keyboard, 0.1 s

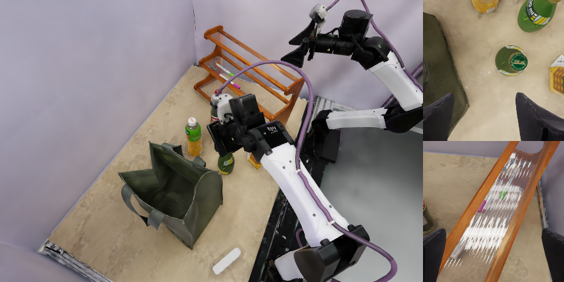R 274 476 718, -88 17 45, 43 -11 89, 90. L 40 587 394, -39 72 57, 82 0 57, 58. Camera 874, 0 83 56, 100 0 0

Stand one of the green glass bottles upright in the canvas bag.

L> d5 f11 e1
